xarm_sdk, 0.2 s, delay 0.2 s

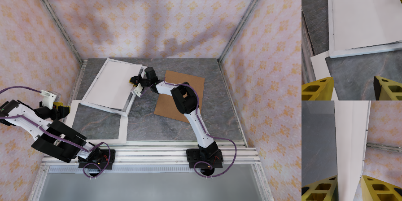R 478 139 64, 26 90 -35, 9 34 94, 21. L 214 445 218, 68 -31 -67, -41 -91 1, 45. Camera -112 3 852, 49 0 -87, 0 -100 0
right.set_servo_cartesian([477.5, 138.8, 63.7, 110.5, 0.4, 164.3])
right.set_gripper_position(188)
left.set_servo_cartesian([214.2, 444.6, 217.7, 179.3, -48.3, -23.5])
left.set_gripper_position(415)

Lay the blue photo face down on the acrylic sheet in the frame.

right.set_servo_cartesian([469.3, 127.4, 48.6, 116.7, -1.7, 164.0])
right.set_gripper_position(195)
left.set_servo_cartesian([214.1, 444.5, 218.0, 179.3, -48.3, -23.6])
left.set_gripper_position(426)
